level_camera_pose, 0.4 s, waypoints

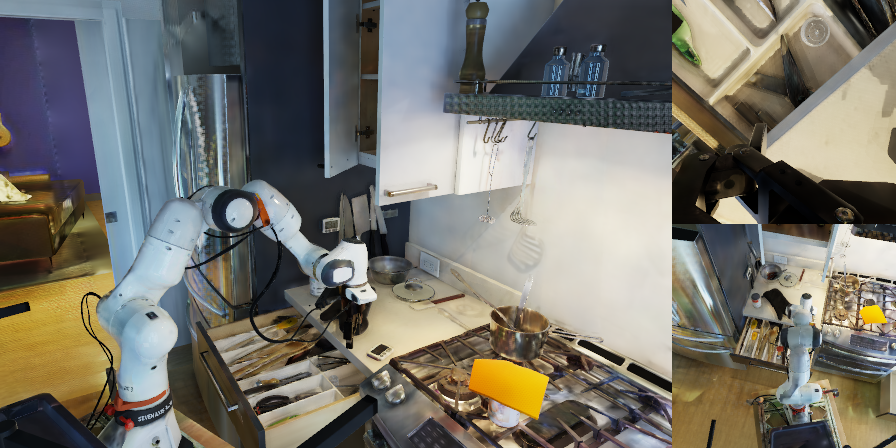R 55 813 1320, 0 100 -2, 27 2 96, 88. Camera 842, 0 30 95, 100 0 0
R514703580500600498527502596088

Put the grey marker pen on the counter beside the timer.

R484711585500600499455501589088
